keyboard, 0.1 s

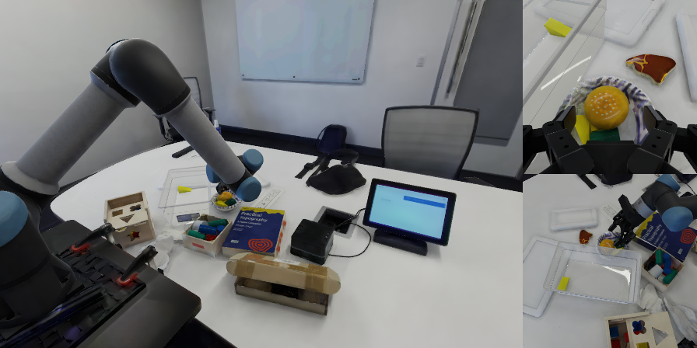R -163 575 952, -43 74 52, 83 9 56, 77. Camera 656, -2 47 88, 100 3 0

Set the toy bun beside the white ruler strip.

> s1 i1 q1 l1
